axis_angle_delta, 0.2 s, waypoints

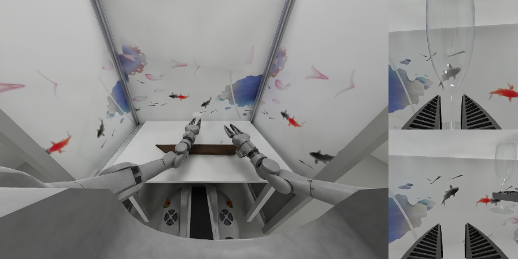R 393 -208 179, 95 30 11, -30 95 0, 38. L 529 1 159, 95 -29 10, 29 96 0, 34. Base. Camera -237 23 577, 83 0 -55, 0 -100 -1

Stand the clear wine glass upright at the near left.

right position: 0.0 0.0 0.0; rotation: -0.22 0.90 0.37 0.1; gripper: 4.0
left position: 0.1 0.1 0.1; rotation: -0.25 0.14 -0.96 0.1; gripper: 2.5
base: 0.0 0.0 0.0
